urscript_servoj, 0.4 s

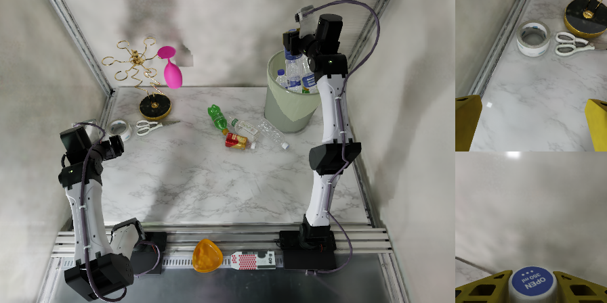R joints 4 122 146 -39 -16 -11, 590 -232 441, 91 32 -25, 35 -93 11, 28. L joints 23 52 55 -42 3 3, 273 403 251, 74 23 -63, 30 -96 0, 81. Camera -166 -6 965, 50 -1 -87, -1 -100 1
servoj([0.0694, 2.1271, 2.5422, -0.6758, -0.2831, -0.1985]) # right
rq_move(179) # right
servoj([0.3945, 0.9125, 0.9525, -0.7264, 0.0448, 0.0520]) # left
rq_move(32) # left

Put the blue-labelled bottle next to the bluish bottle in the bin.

servoj([0.0550, 2.2305, 2.4764, -0.5470, -0.2360, -0.0318]) # right
rq_move(198) # right
rq_move(30) # left
